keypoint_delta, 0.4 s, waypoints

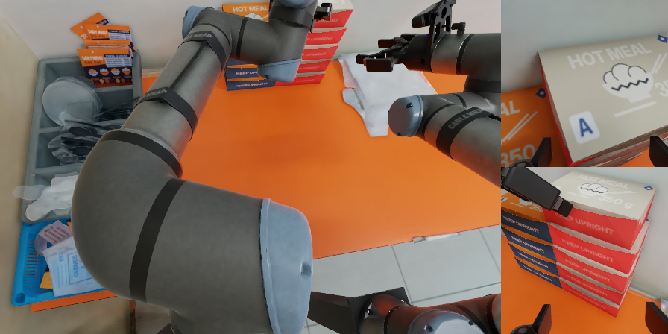R 343 491 533, -51 61 61, 77 0 64, 86. L 174 489 639, 24 71 67, 97 -14 -20, 87. Camera 770, 8 92 38, 100 -9 0

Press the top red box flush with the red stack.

R500500500497500497504500503 L518503506504501498496503500
